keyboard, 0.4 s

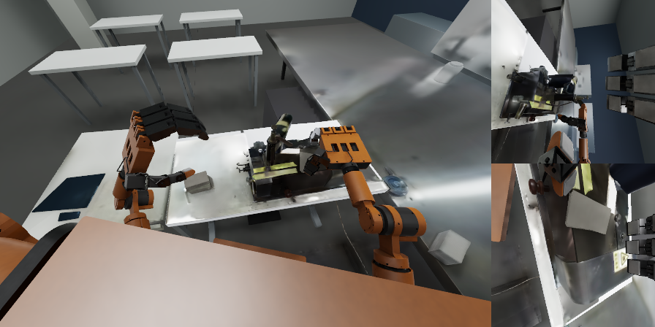R 269 540 404, -8 99 -9, -81 -12 -57, 108, tips -130 -32 146, -217 -156 117, -194 -188 114, -167 -214 101. L -174 386 319, 66 71 24, 17 -46 87, 87, tips -134 49 137, -179 147 125, -154 176 125, -127 200 113. Base. Head 11 51. Camera 739, -2 80 61, 100 2 0

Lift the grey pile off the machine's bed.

R> a2 f35 s4 x1 L> x1
